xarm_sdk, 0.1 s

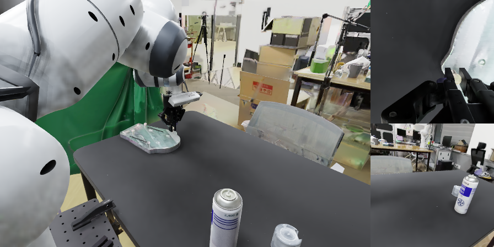R 563 507 42, 0 -1 -100, -100 0 0, 15. Camera 79 -248 506, 53 72 -44, 81 -59 0
arm.set_servo_cartesian([563.4, 507.4, 42.2, -179.9, -0.6, -89.8])
arm.set_gripper_position(147)

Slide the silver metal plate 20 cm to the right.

arm.set_servo_cartesian([562.4, 507.4, 41.2, -180.0, -0.2, -90.3])
arm.set_gripper_position(0)
